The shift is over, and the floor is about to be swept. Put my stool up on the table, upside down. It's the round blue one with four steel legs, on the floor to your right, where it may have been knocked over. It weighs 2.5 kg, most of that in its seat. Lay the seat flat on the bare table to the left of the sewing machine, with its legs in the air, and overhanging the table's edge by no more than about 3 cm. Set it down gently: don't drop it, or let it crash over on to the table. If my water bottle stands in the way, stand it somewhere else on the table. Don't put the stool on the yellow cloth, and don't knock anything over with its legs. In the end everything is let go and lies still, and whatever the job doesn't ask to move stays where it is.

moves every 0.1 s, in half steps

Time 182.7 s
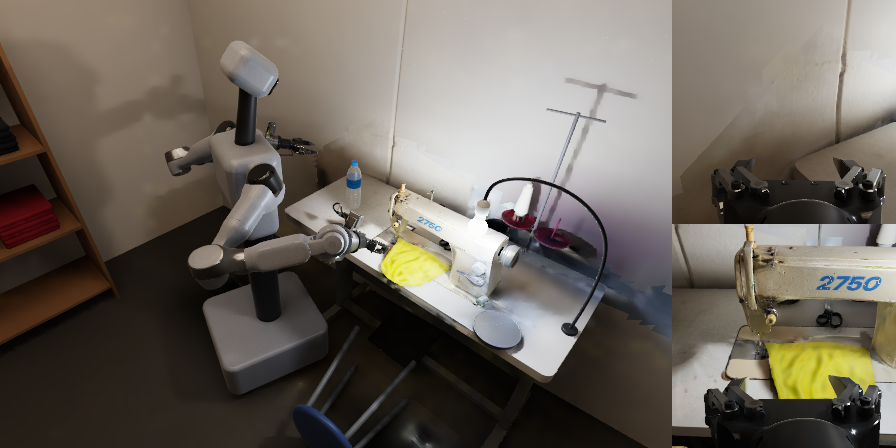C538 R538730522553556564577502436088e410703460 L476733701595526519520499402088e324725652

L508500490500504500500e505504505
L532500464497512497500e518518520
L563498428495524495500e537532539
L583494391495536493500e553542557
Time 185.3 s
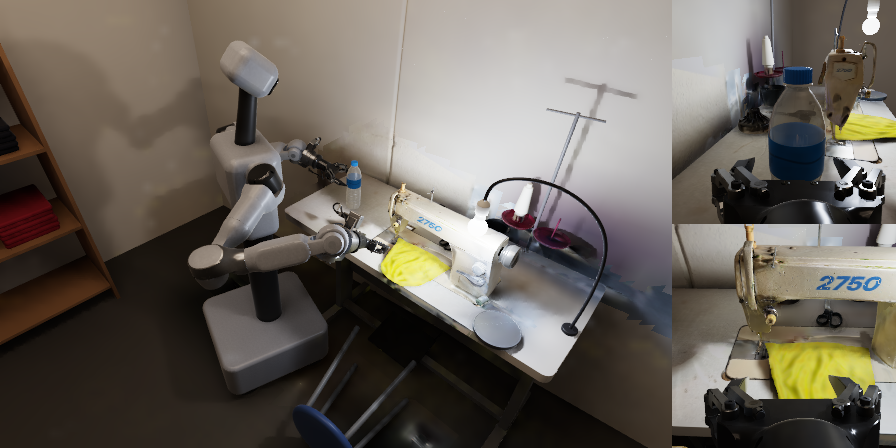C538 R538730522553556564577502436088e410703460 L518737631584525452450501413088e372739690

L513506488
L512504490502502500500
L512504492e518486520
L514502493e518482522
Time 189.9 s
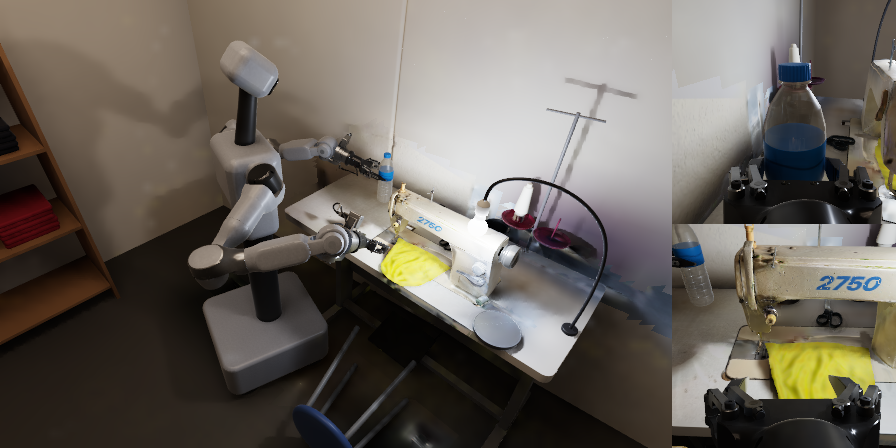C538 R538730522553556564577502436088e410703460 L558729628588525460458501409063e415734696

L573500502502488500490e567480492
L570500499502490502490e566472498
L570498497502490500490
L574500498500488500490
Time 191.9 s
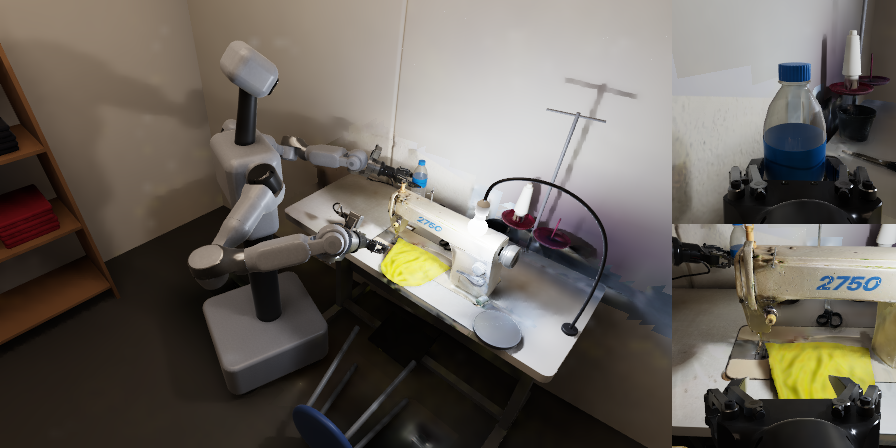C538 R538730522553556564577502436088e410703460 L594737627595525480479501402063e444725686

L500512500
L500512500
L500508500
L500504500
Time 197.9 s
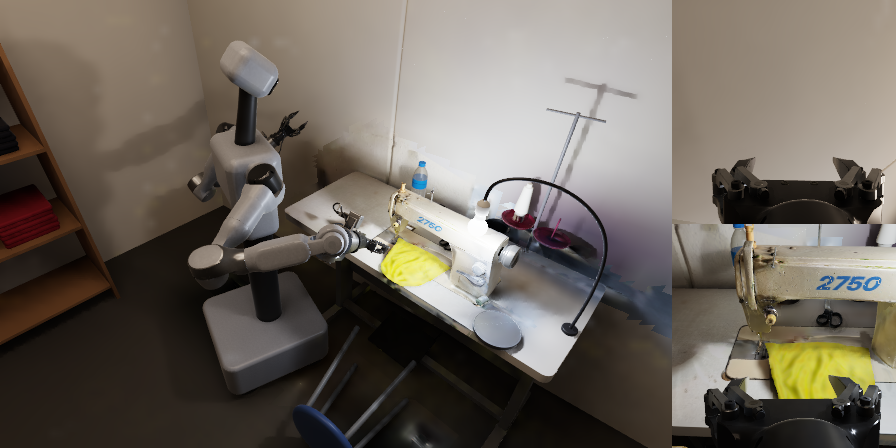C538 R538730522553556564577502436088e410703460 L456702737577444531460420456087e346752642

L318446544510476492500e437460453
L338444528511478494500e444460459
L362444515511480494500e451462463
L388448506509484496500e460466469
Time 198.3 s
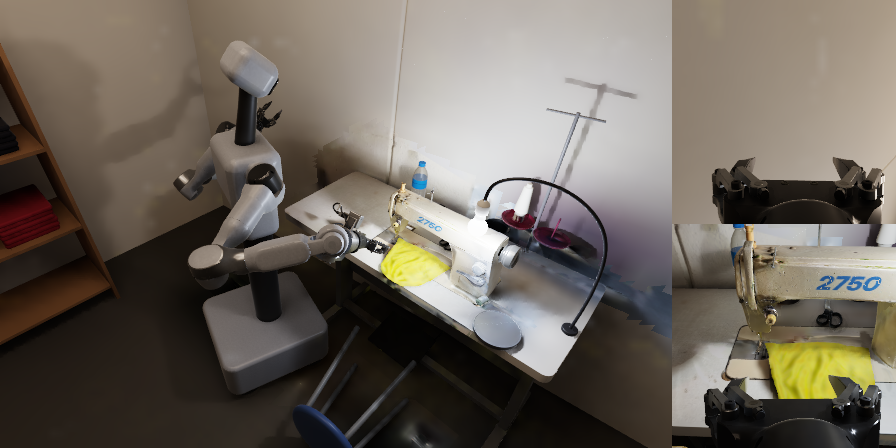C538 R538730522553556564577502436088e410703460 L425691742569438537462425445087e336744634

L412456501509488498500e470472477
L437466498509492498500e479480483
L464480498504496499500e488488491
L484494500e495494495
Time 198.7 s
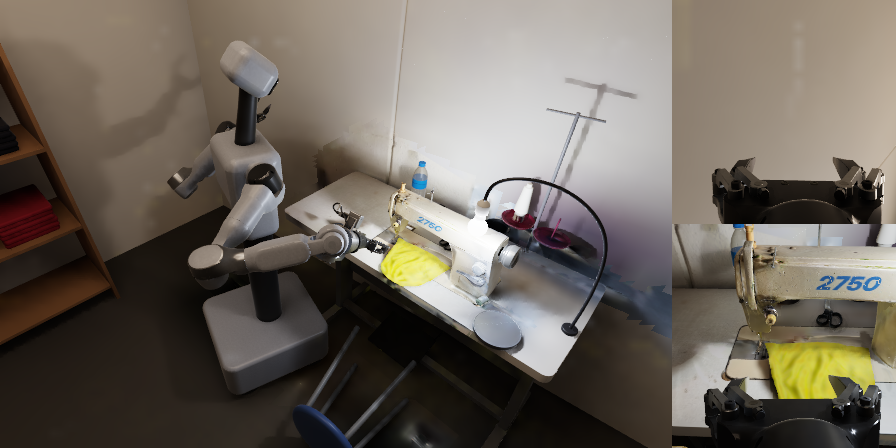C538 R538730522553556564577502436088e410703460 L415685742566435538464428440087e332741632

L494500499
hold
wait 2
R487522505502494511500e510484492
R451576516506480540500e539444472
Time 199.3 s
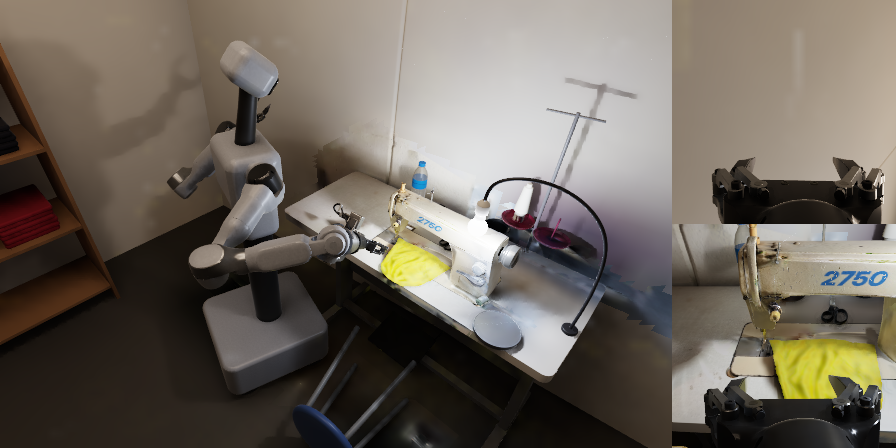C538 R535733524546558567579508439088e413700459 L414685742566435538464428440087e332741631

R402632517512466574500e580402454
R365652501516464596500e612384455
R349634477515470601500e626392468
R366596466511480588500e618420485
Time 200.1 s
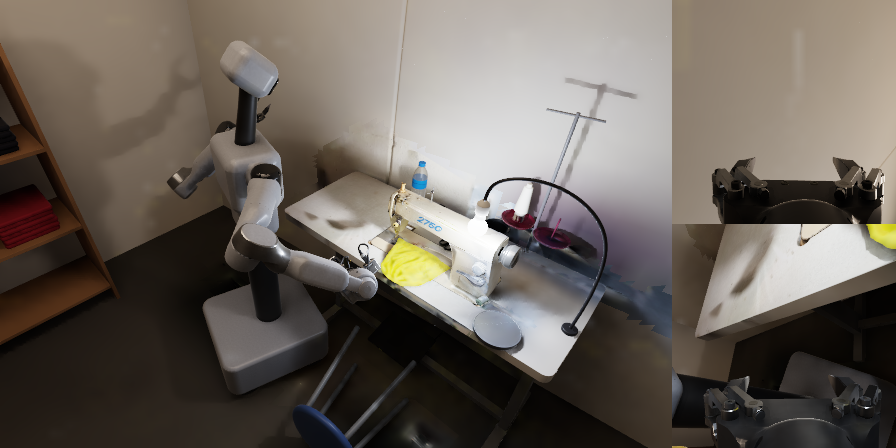C538 R501763522475556579557575466088e441676451 L414685742566435538464428440087e332741631

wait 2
R498502500e500500500
R495508503500498500500e502504500
R490516510498494498500e504510499
R486522515499490496500e510516500
R480528524501486496500e515520499
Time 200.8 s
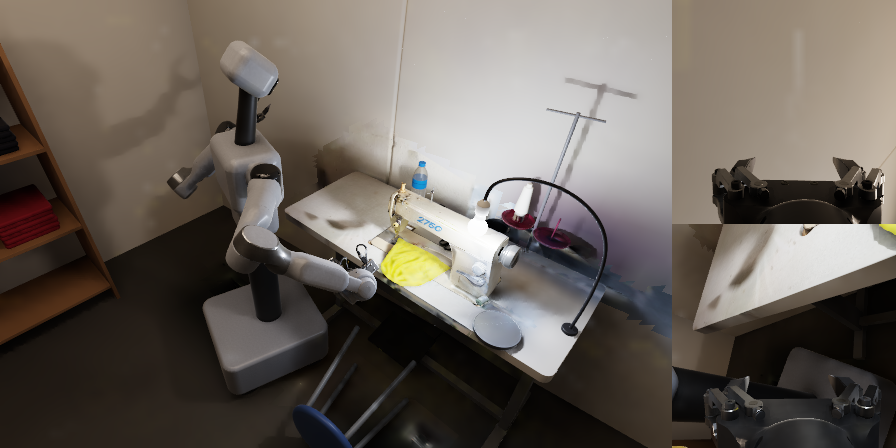C538 R498766524472557578559574468088e442678451 L414685742566435538464428440087e332741631

R478536528501482496500e520526500
R473540531499478494500e522528501
R470542534500476492500e524530501
R467544538500472492500e528532502
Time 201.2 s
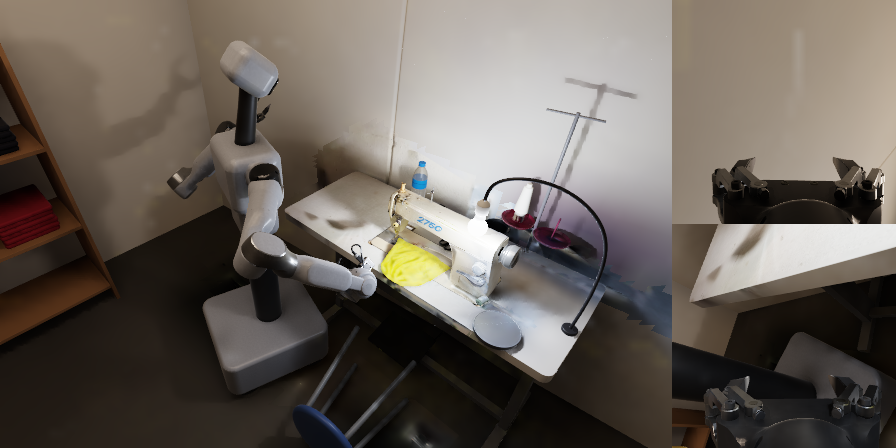C538 R492775529463559572567571477088e447683451 L414685742566435538464428440087e332741631

R465548539500468490500e534532503
R465548539501466486500e538530506
R463548537501464486500e539528507
R464546533501460484500e545528510
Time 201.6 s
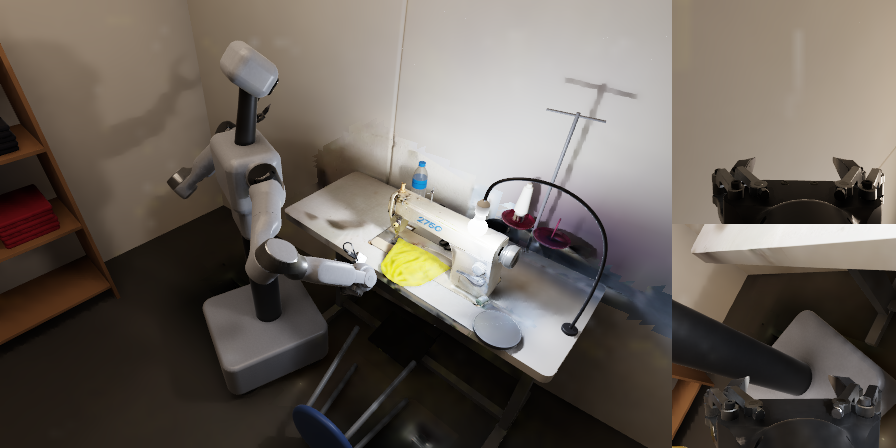C538 R485786536452563561577564495088e455689452 L414685742566435538464428440087e332741631

R467546530502458482500e547524510
R468544524500456482500e550518513
R472542516500452480500e552514514
R477540509501450478500e552508515
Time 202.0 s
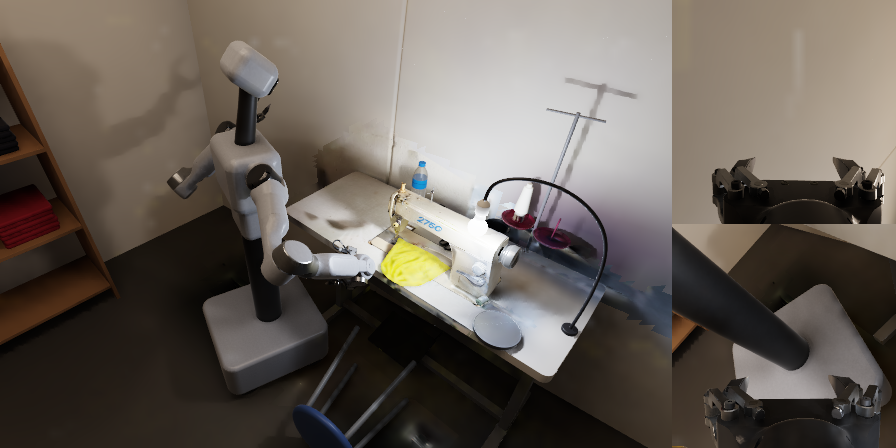C538 R479796538444570543582553521088e465693455 L414685742566435538464428440087e332741631

R484538500501450476500e552500515
R489534494499450475500e550492515
R496532483499448475500e550486515
R502528474499448475500e546480516
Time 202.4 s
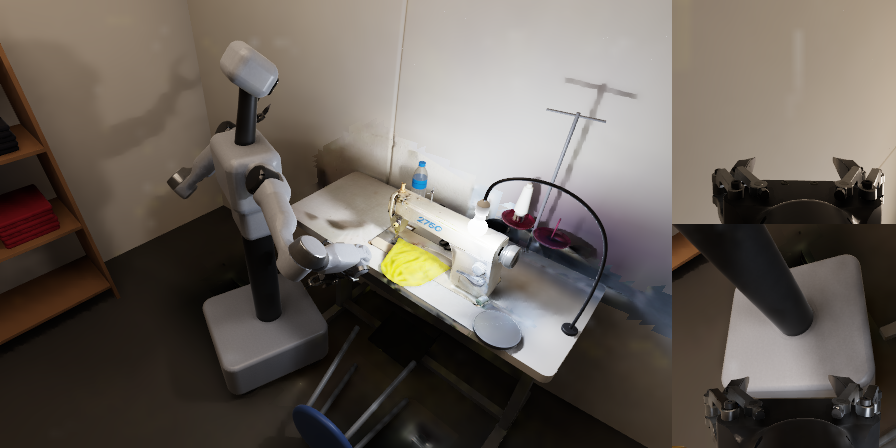C538 R477804535445581522577539550088e475691458 L414685742566435538464428440087e332741631

R510522463499448477500e542474515
R514516456498448479500e538468514
R521512449496450479500e530462511
R523508444496452479500e523458509
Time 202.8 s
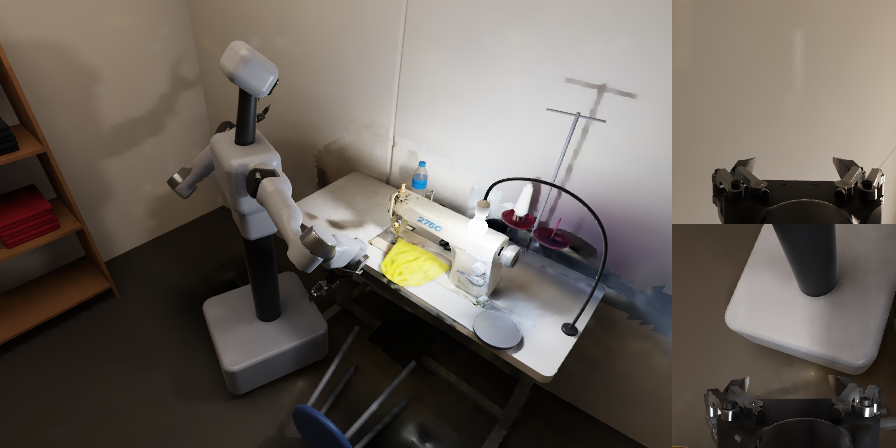C538 R481808524454589501559530575088e482684460 L414685742566435538464428440087e332741631

R524502440496452481500e515454505
R520496435495454485500e507454504
R520490435495458487500e502452502
R517488430494460489500e492452498
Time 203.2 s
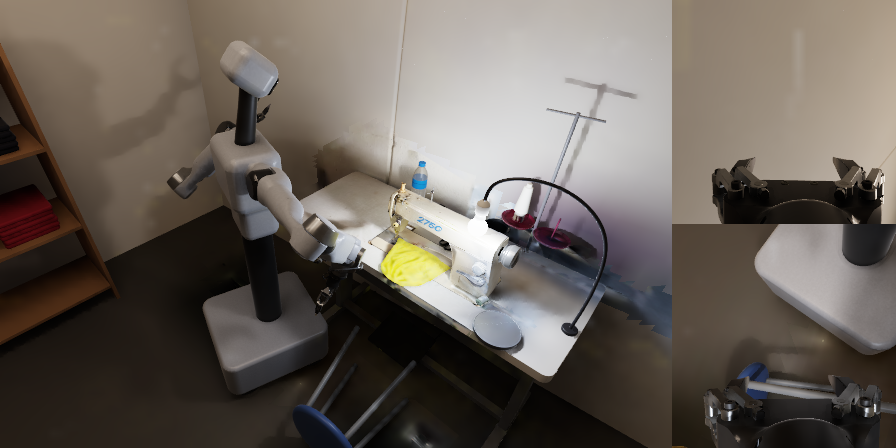C538 R485807509467593484535528589088e483675461 L414685742566435538464428440087e332741631

R513484433494462490500e484456497
R508482436495466493500e477458493
R503482441497468493500e471460492
R496482442497472495500e465464490
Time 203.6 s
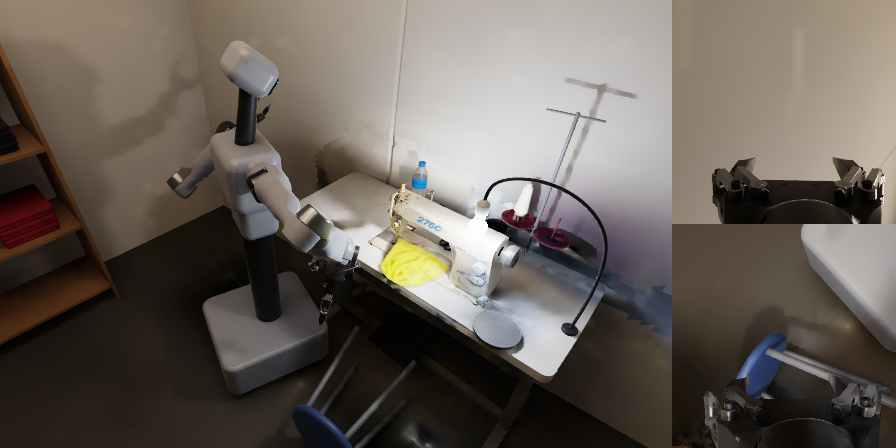C538 R487804495478594473513530594088e479666460 L414685742566435538464428440087e332741631

R486482450496474499500e463472490
R483486455498476500500e461478489
R477488464500480500500e457480489
R472490469500482502500e456486488
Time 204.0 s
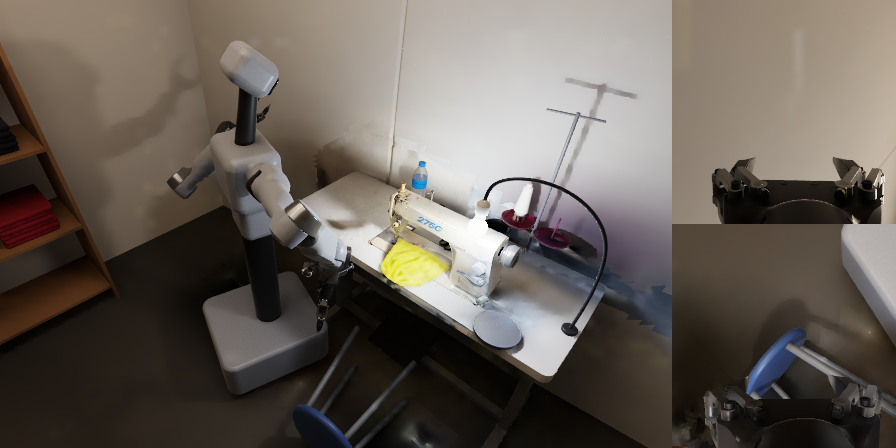C538 R483801485482593468498532595088e471662457 L414685742566435538464428440087e332741631

R470494479502482502500e456492488
R468496487503484503500e456496488
R465498492503488505500e456498488
R466500499505488505500e459504489
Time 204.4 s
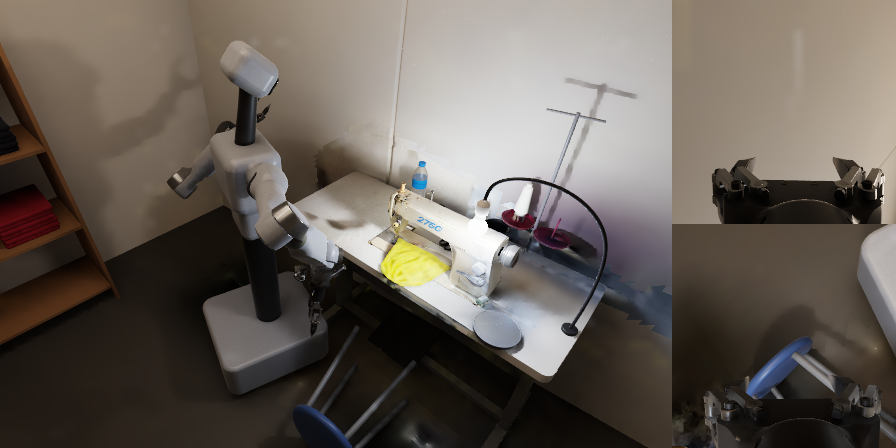C538 R477801481483593467486531594088e462661455 L414685742566435538464428440087e332741631

R469502501505488503500e461504491
R470502506505492503500e465506492
R473504510505492503500e469508493
R477504511506492501500e473510494
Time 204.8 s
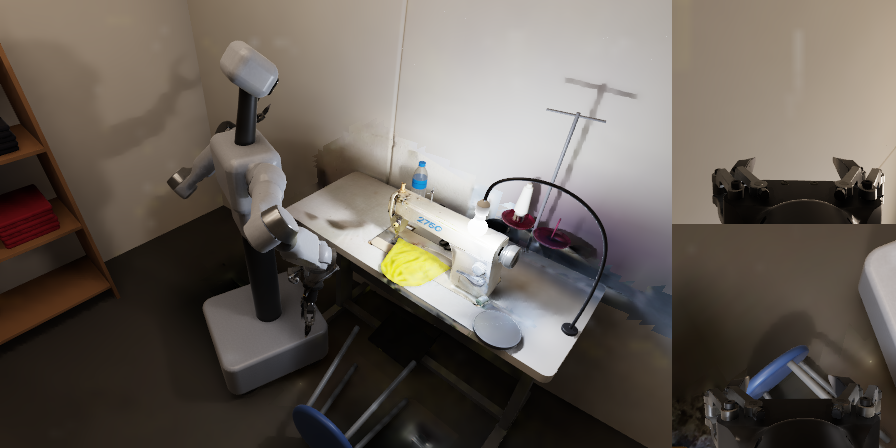C538 R471801481483593469479528594088e456662453 L414685742566435538464428440087e332741631

R479504514506494501500e479508495
R483504513e484510497
R490504510502496502500e490510498
R495500505e492506498
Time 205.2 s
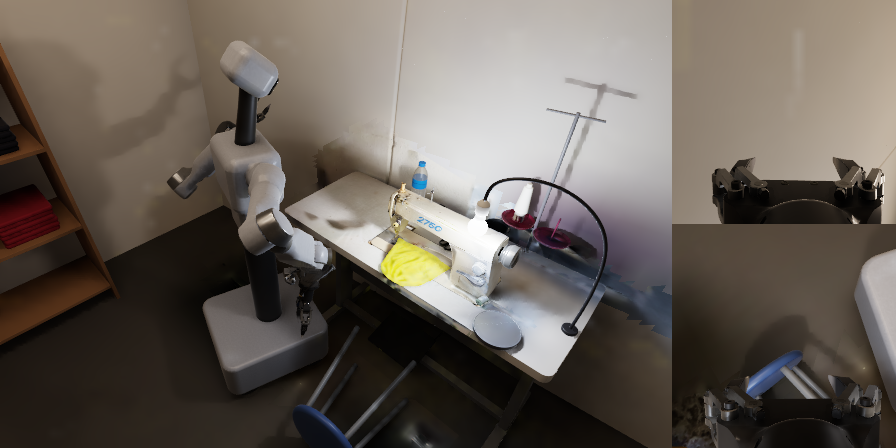C538 R468802483483594470476526594088e453664453 L414685742566435538464428440087e332741631

Re496500499
hold
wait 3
R502504498502506498500e490500500
R506514489505520495500e474502496
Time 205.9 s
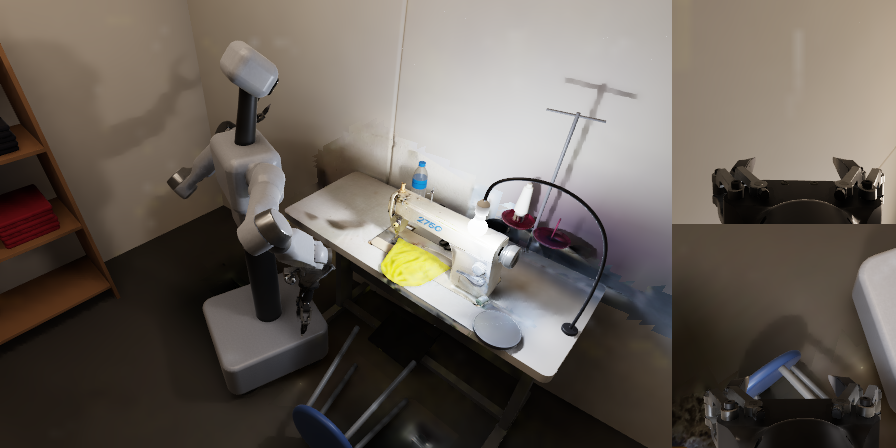C538 R468803483482594472479524595088e450664452 L414685742566435538464428440087e332741631

R512528474508540492500e454506496
R520542464511560486500e434516494
R534556456515578479500e415530496
R546568451522590472500e400548498
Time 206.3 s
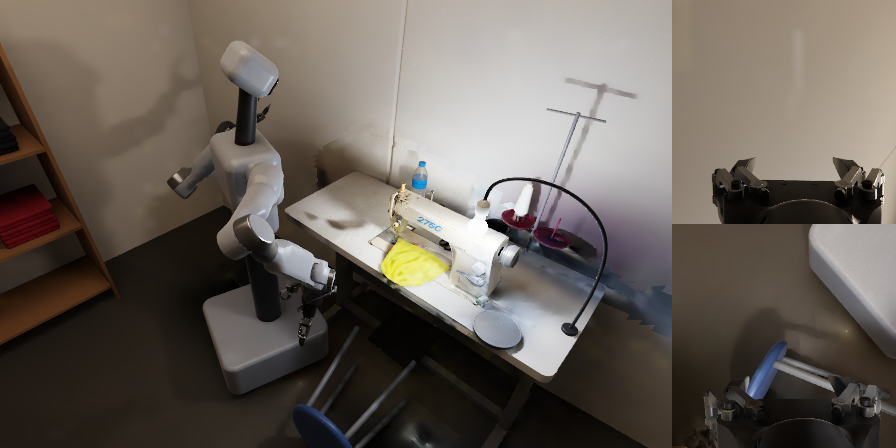C538 R473812478485598491526513596088e436669452 L414685742566435538464428440087e332741631

R555580445526598465500e390566507
R559592435529606461500e386590516
R556602432530608457500e392612527
R546616428528610455500e401630542
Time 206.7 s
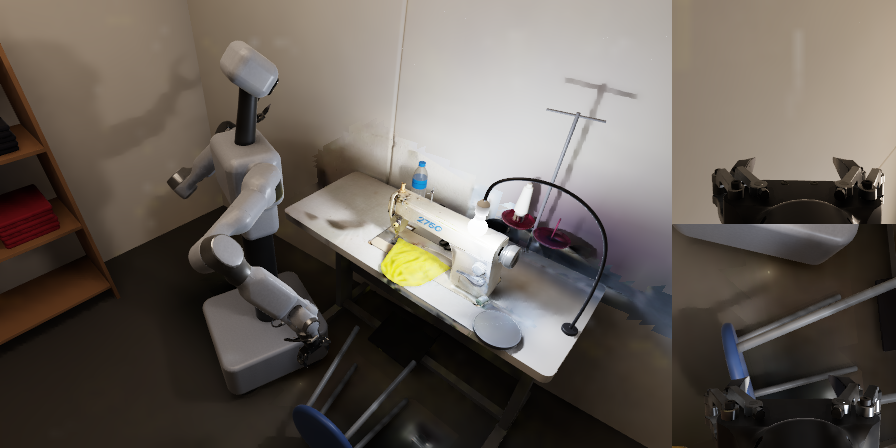C538 R485830467518597513583478550088e414687456 L414685742566435538464428440087e332741631

R522630435526606459500e414642557
R495646450522598464500e434650569
R473654474517590469500e454650580
R454658502513580478500e470642588
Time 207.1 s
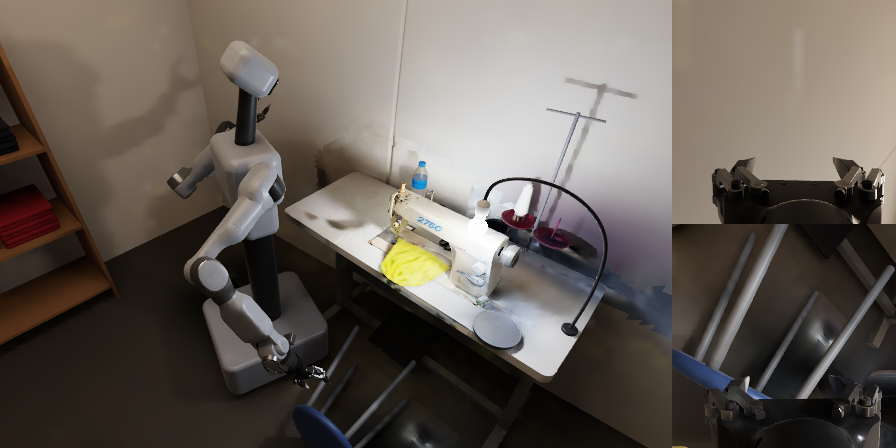C538 R484859460550587503586452484088e401716470 L414685742566435538464428440087e332741631

R446652533509566486500e488628590
R448634552506552491500e500608584
R452610559503540497500e506586573
R464580551502528498500e510562557
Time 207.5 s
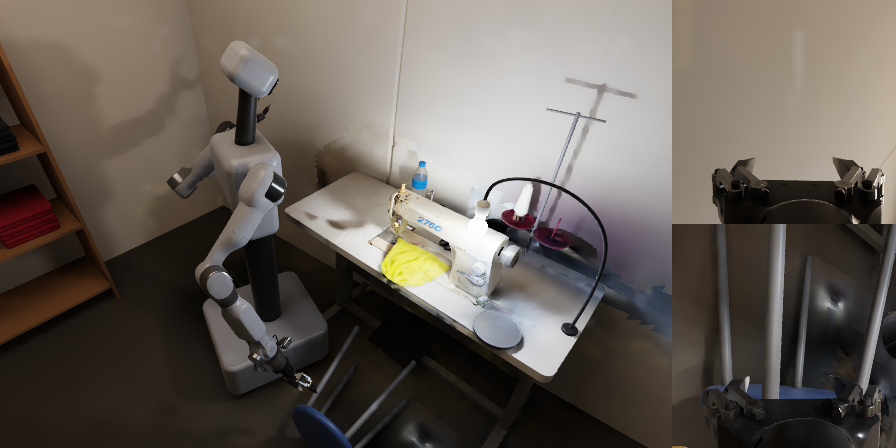C538 R474883470553584488572448453088e400736486 L414685742566435538464428440087e332741631

R481546533500516500500e509536535
R492518508500506500500e505514513
R500504500
R501500496
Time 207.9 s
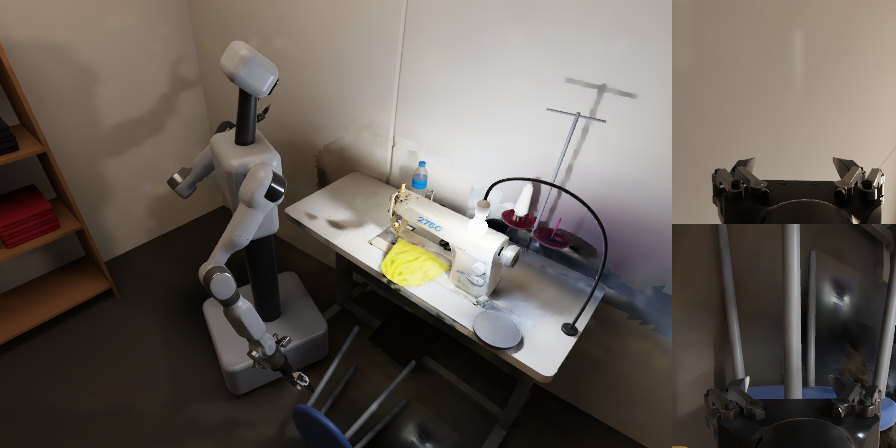C538 R472887473553584486569448450088e401740489 L414685742566435538464428440087e332741631

R503500497
R504500499
R504500499
hold
hold
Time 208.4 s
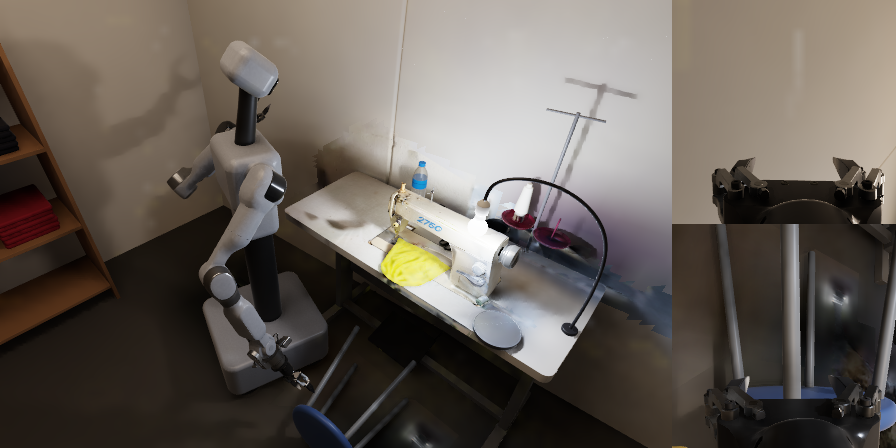C538 R472887473553584486569448450088e402740490 L414685742566435538464428440087e332741631

hold
R514518493
R525536489498502500500
R536546487
R529548490
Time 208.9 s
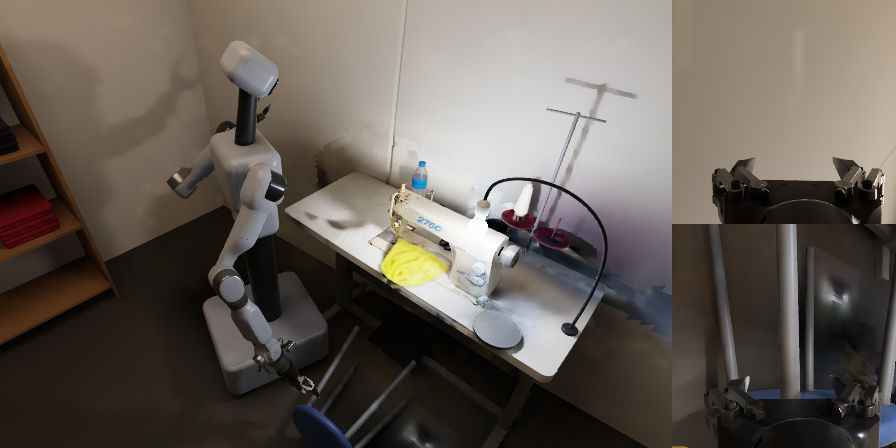C538 R478894471554583485568447449088e408746492 L414685742566435538464428440087e332741631

R519538488
R513532488500502502494
R510528492500502502494
R513522495500500502488
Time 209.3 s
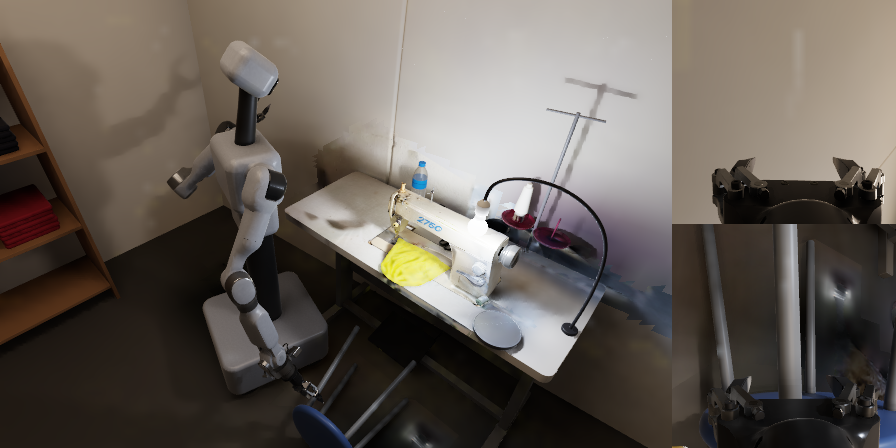C538 R482900469553583485568447449082e416752495 L414685742566435538464428440087e332741631

R509518496500500502488
R505516495500500502488
R504514499500500502488
R504510499500500500490
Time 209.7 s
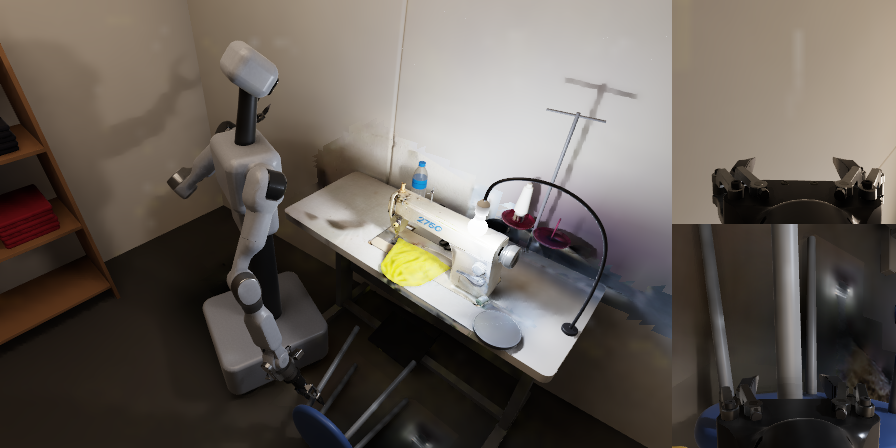C538 R484903469552584484568448449066e420754497 L414685742566435538464428440087e332741631

R504508499500500500494
R502510498
R504510499
R504508499
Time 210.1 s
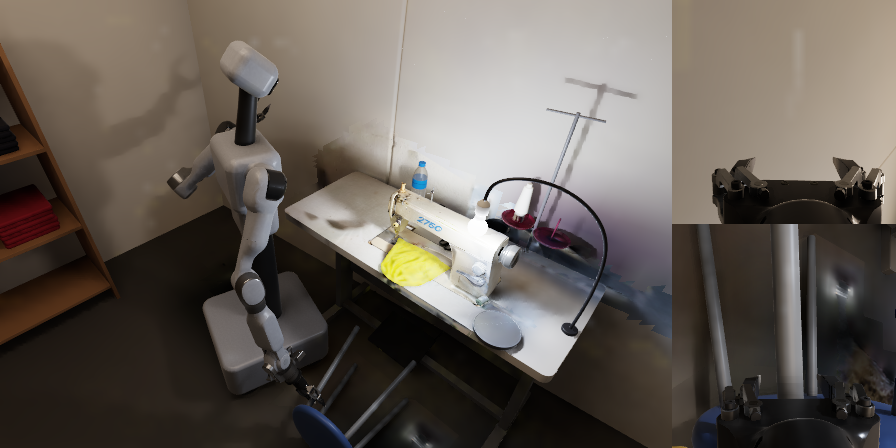C538 R485904468552584484568448448063e423755498 L414685742566435538464428440087e332741631

R500504498500498500494
R498502502500498500494
R498500502500500502488
R500500502500500502488
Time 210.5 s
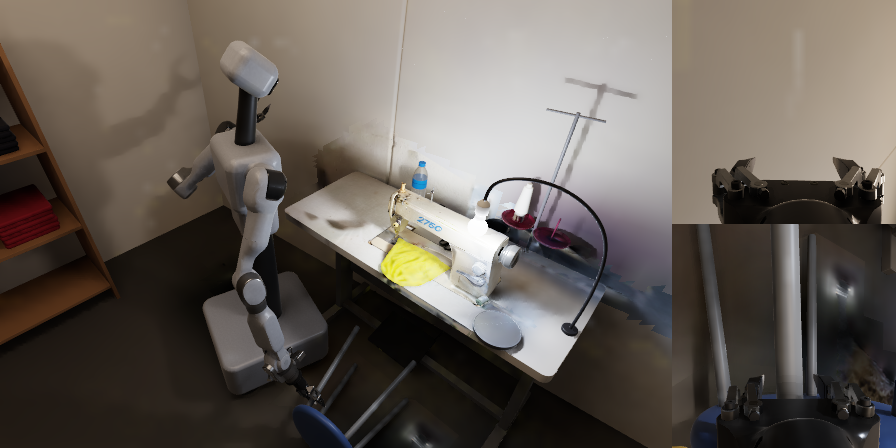C538 R485905468552584484568448449053e424756498 L414685742566435538464428440087e332741631

R500500502500500500488
R496502499500500500488
R498502500500500500488
R502500502500500500488
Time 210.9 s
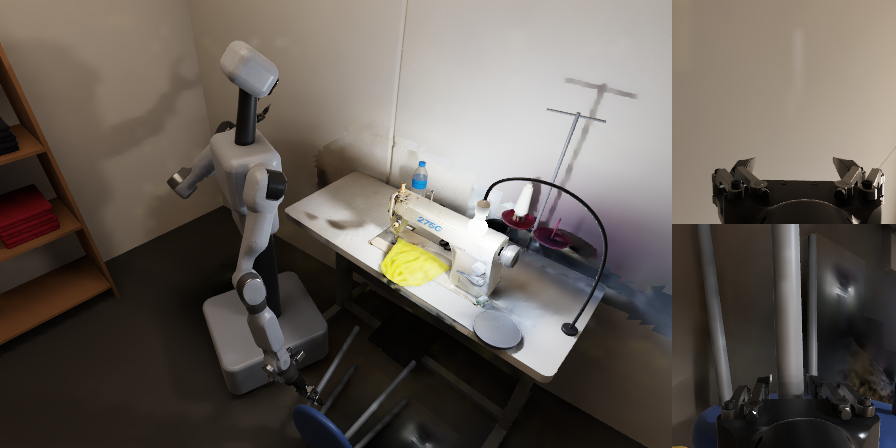C538 R484905468552584484568448449037e424756498 L414685742566435538464428440087e332741631

R502500502500500500488
R500500502500500500488
R498500502500500500488
R498500500500500500488
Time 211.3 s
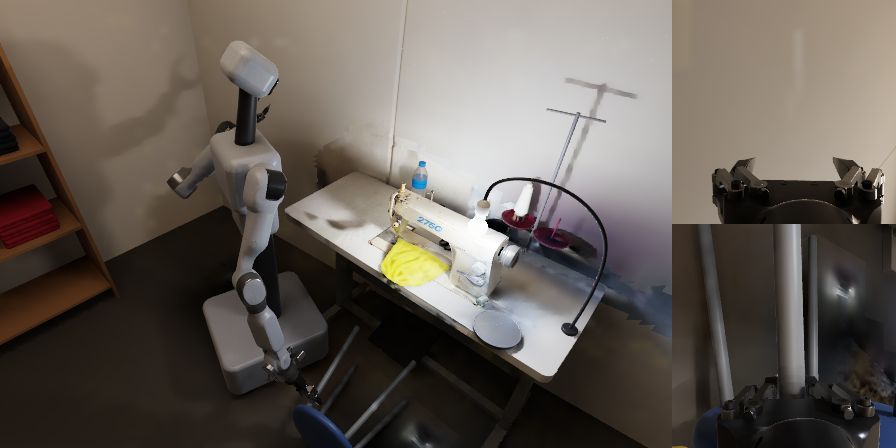C538 R485905468552584484568448449024e424756499 L414685742566435538464428440087e332741631

R500500498500500500488
R500500498500500500494
R500500498500500500494
R500500498500500500494
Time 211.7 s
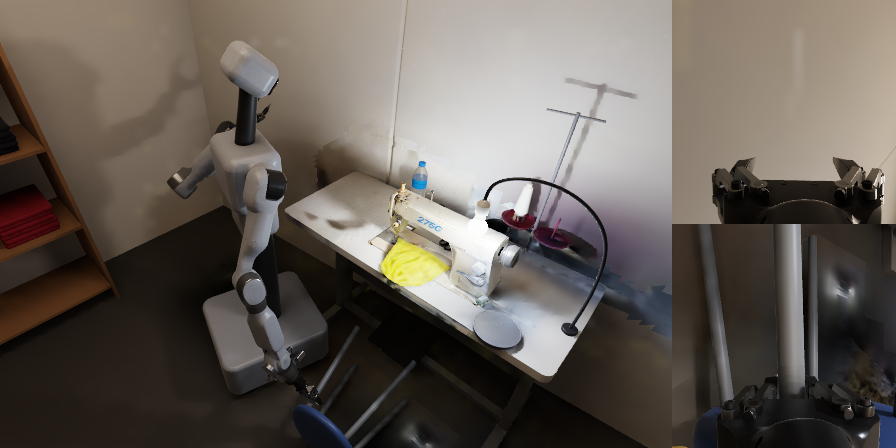C538 R485905468552584484568448449024e423756499 L414685742566435538464428440087e332741631

R500500498500500500504
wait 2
R498500500
R498500502
R495500505500502500500
R492500507
R492498510500504500500
R489500514500506500500
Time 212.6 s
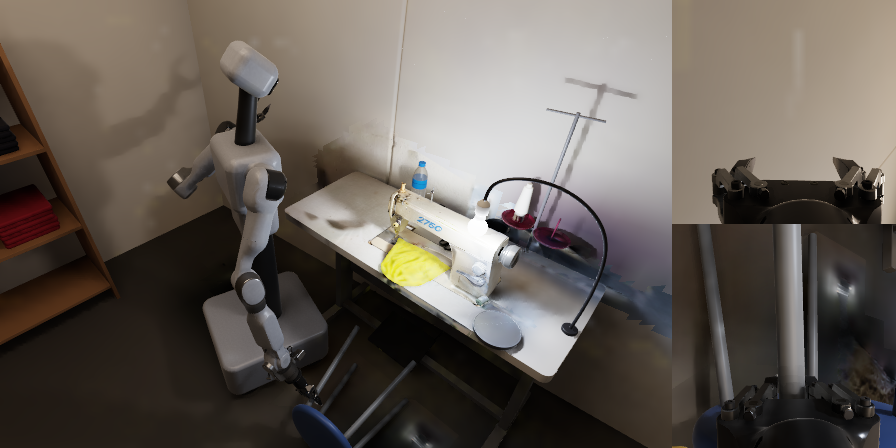C538 R484905469552584483567448448024e422756499 L414685742566435538464428440087e332741631

R486500517502506498500
R486500519502506498500
R483500523500508500500
R482500525500510500500
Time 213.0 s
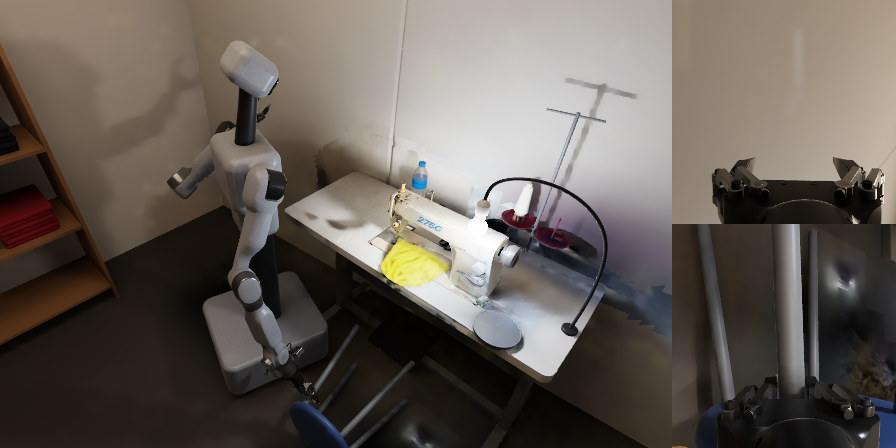C538 R481905471551584480565447445024e419756501 L414685742566435538464428440087e332741631

R483498529502510498500
R483498529502508498500
R483500531502508498500
R483500529502510498500
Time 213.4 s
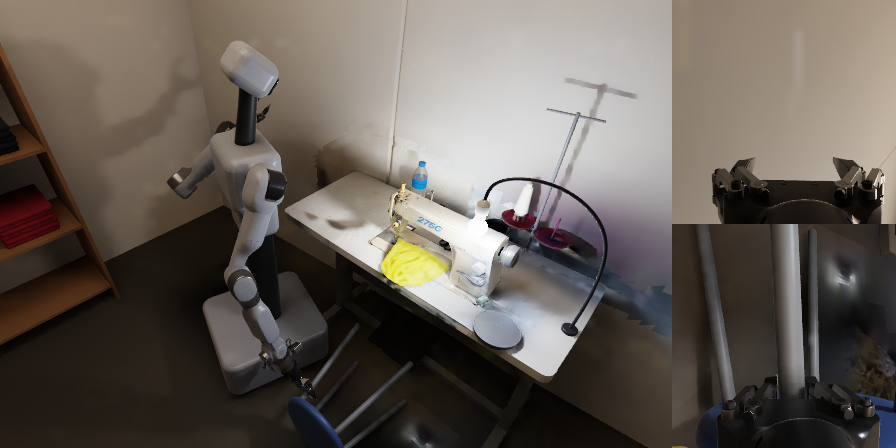C538 R478905476550584477561447441025e415755503 L414685742566435538464428440087e332741631

R485500531502510498500
R485498531502510498500
R485498531502510498500
R485498531502510498500
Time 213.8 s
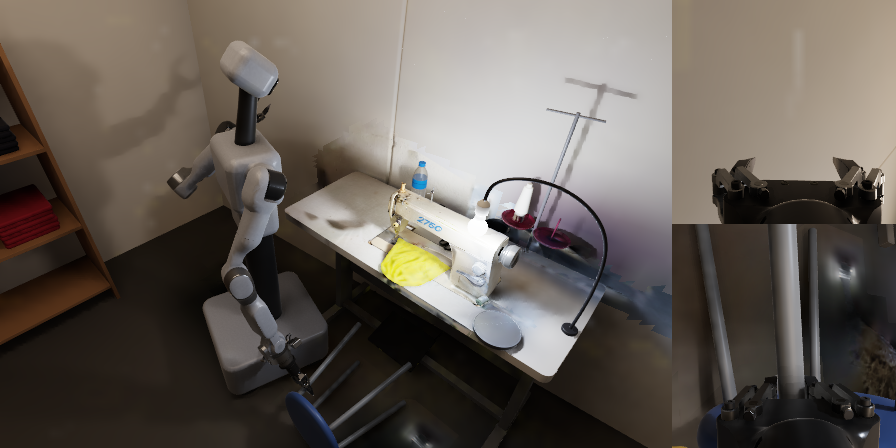C538 R475905481548584474557448437025e412756506 L414685742566435538464428440087e332741631

R485500531500510498500e490498506
R487500532500510500500e493498505
R488500534502508500500
R490498537502510498500
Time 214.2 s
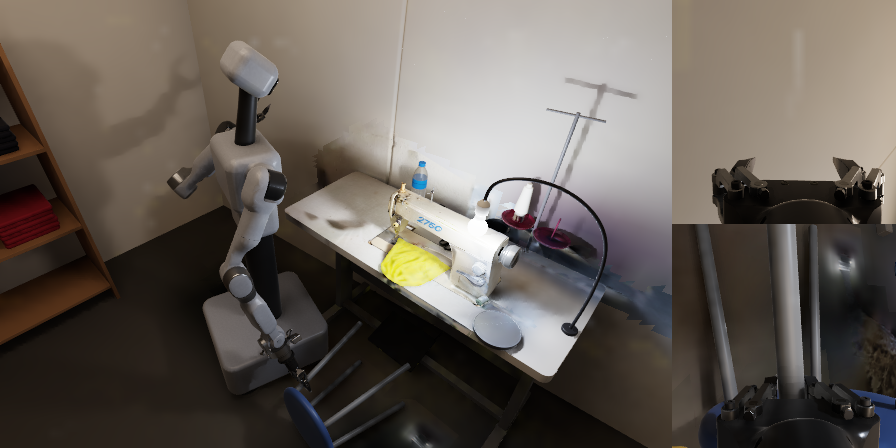C538 R472905485546584470553447433025e410756508 L414685742566435538464428440087e332741631

R488498538502510498500
R488500536502510498500
R493498531502508498500
R494498529502508498500e499500504
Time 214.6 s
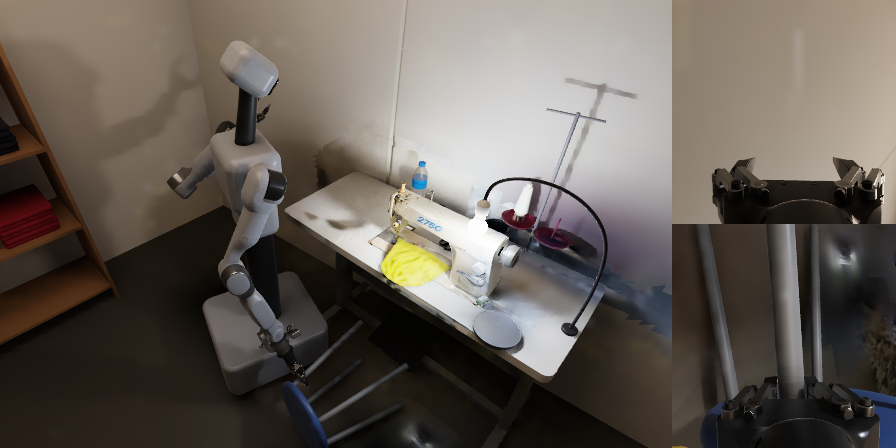C538 R469905490544584467548447430025e408756511 L414685742566435538464428440087e332741631

R498498526502506498500e502500500
R500500518
R500500516500502498500
R500500520500504498500
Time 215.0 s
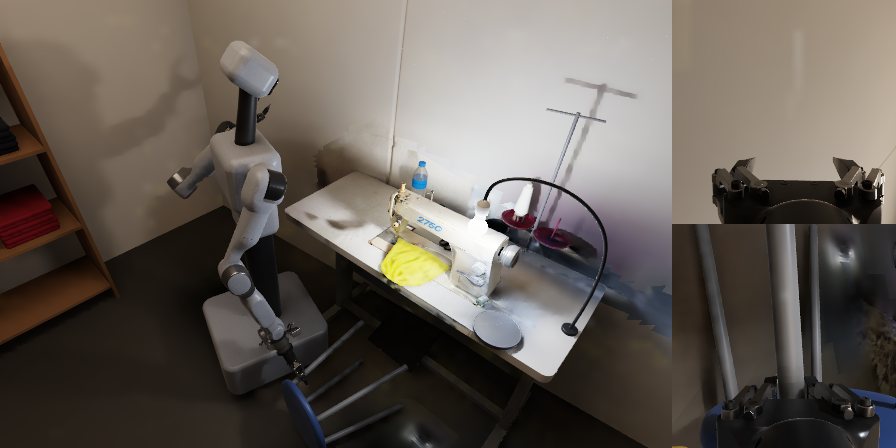C538 R469905492543584466547447429025e408756511 L414685742566435538464428440087e332741631

R499500524
R500498520502504498500
R502498521
R502498521502504498500e500500500
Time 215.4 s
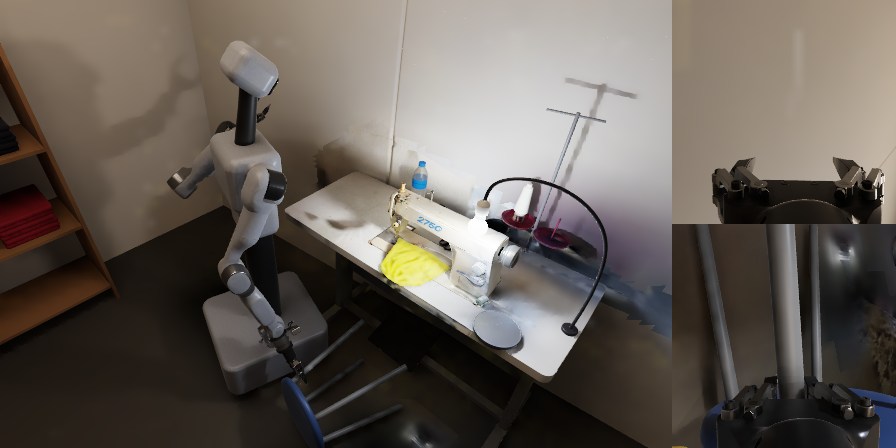C538 R468905494542584465545447428025e408756513 L414685742566435538464428440087e332741631

R500498516e503500497
R503498513
R506498510
R506498510
R506498511
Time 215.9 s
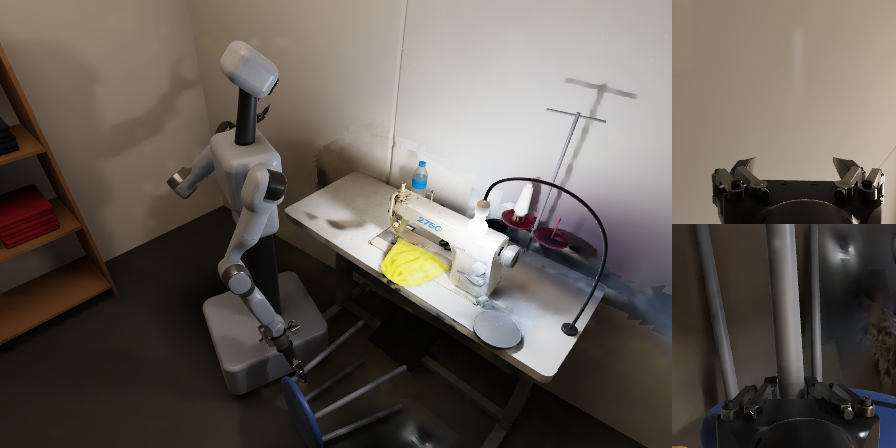C538 R468905494542584465544447428025e408756512 L414685742566435538464428440087e332741631

R504500509
R503500507
R501500506
R501500506
R501500506
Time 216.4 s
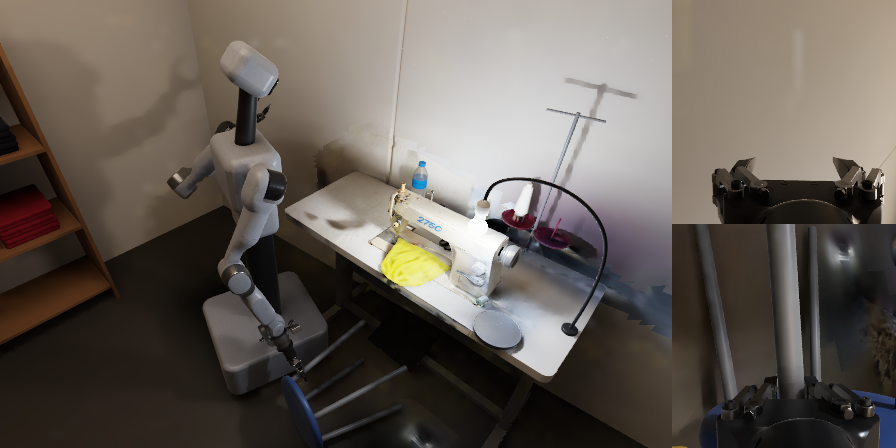C538 R468905495543583465544447427025e408756512 L414685742566435538464428440087e332741631

hold
hold
hold
R500502502500500500514
hold
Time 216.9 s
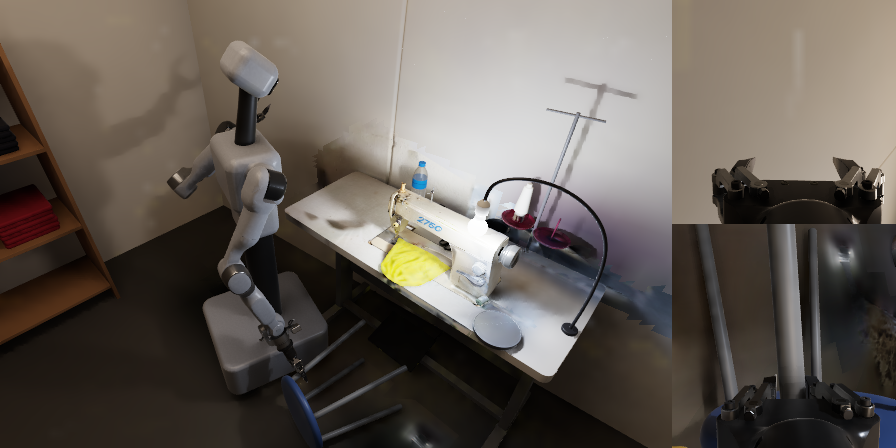C538 R468905496543584466544447427031e408756512 L414685742566435538464428440087e332741631

hold
R498500489500500500493
R496500489500500502491
R496500491498500502493
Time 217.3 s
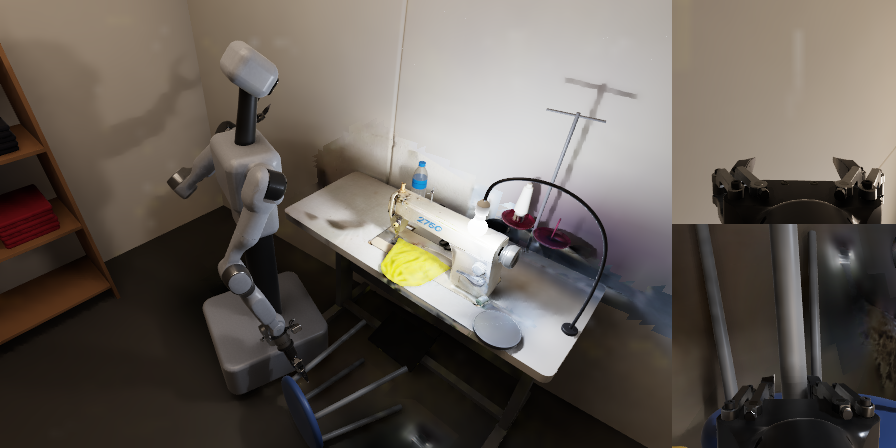C538 R469905496543584466544448427030e408756512 L414685742566435538464428440087e332741631

R495500497
R497502497
R498502500
hold
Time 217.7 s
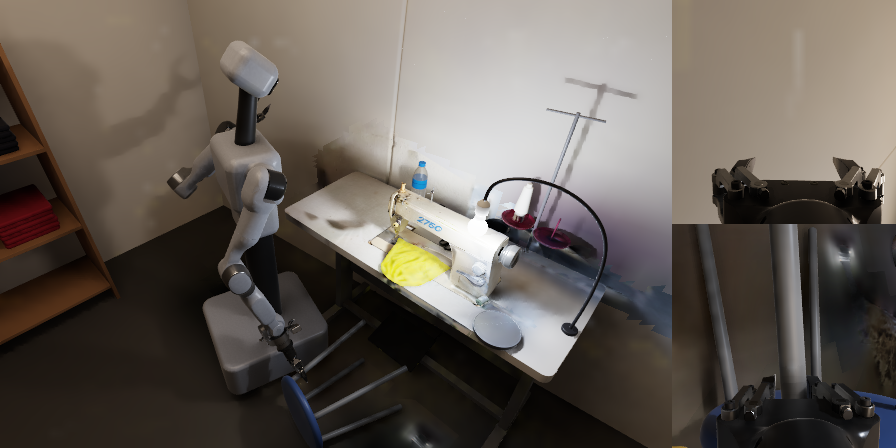C538 R468905495543583465544447427029e408756512 L414685742566435538464428440087e332741631

R503498497
R504496493502500498500
R506492483
R508490475501500496500
R509488469501498494500
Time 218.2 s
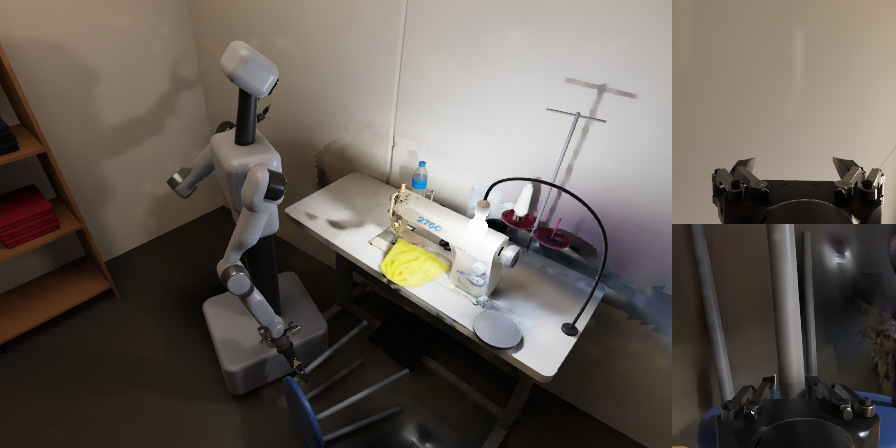C538 R469904493544583467544448427029e408755510 L414685742566435538464428440087e332741631

R510488465
R512484456499498496500
R516484454499498494500
R515486458499496494500
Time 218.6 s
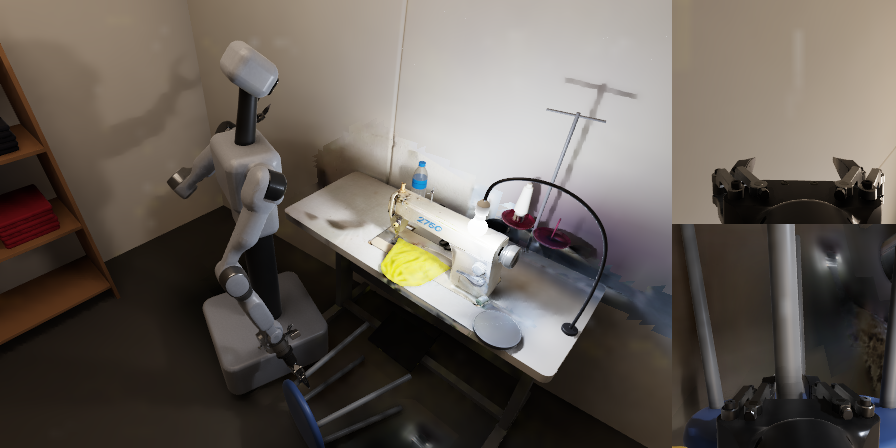C538 R471901486548582469543447427029e407754506 L414685742566435538464428440087e332741631

R513488460499496494500
R511488459499498494500
R511486457497500493500
R512484456496502491500
